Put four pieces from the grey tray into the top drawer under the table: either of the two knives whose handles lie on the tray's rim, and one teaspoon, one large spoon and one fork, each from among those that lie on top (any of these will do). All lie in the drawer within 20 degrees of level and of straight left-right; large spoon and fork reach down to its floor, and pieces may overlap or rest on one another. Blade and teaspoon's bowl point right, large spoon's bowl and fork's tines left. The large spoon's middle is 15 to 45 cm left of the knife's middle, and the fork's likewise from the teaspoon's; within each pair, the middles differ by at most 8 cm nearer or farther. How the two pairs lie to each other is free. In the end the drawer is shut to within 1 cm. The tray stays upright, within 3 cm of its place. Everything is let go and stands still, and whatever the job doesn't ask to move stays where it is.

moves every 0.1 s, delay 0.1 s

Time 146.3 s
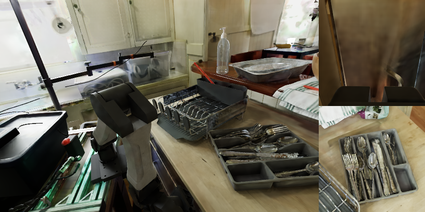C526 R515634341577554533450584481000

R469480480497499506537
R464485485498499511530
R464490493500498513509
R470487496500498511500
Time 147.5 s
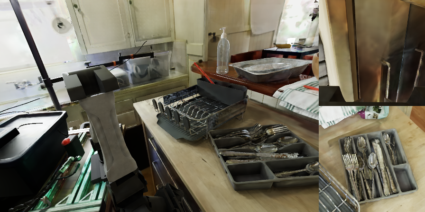C526 R502623331572564529442577475038

R483500500499500509500
R484501502500500508500
R485502502500500507500
R486501501500500507500
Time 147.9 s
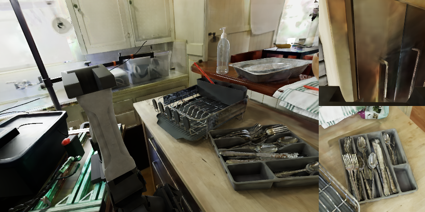C526 R501623331570565529440576474038

R487501501500500507500
R487501501500500507500
R489501501500500506500
R492501502501500504500
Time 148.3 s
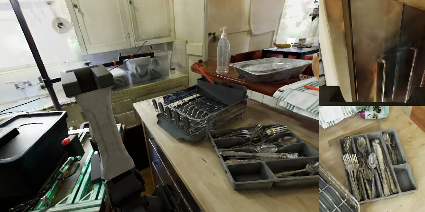C526 R499623330568567529438574474038

R495501503501500503500
R498500503
R499500501
hold
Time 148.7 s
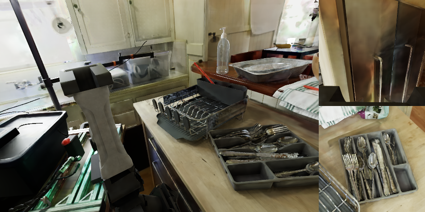C526 R498624331566569529436572474038

hold
hold
hold
hold
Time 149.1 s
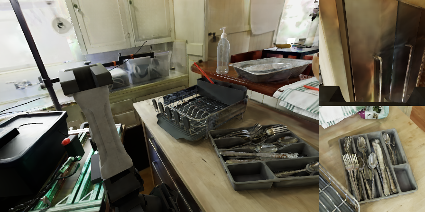C526 R498624331566569529435572474038

hold
hold
hold
hold
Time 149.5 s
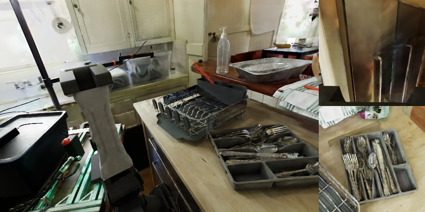C526 R498624331566569529435572474038

hold
hold
hold
hold
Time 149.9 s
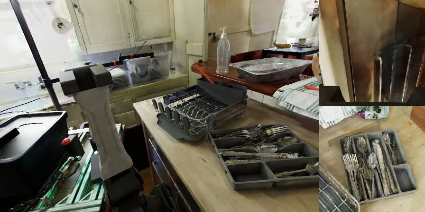C526 R498624331566569529436572474038

done
